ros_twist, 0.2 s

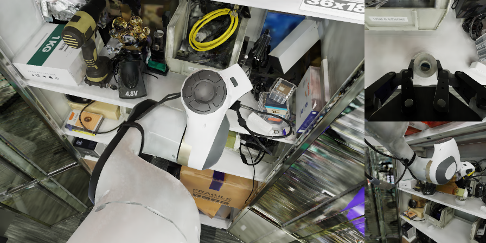R 720 -108 364, 58 -8 -81, -12 -99 0, 41. Camera 272 -87 946, 53 8 -84, 17 -99 1

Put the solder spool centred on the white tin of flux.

twist: {linear: {x: -0.002, y: 0.000, z: -0.001}, angular: {x: 0.00, y: 0.00, z: 0.00}}
gripper: {position: 0.002}
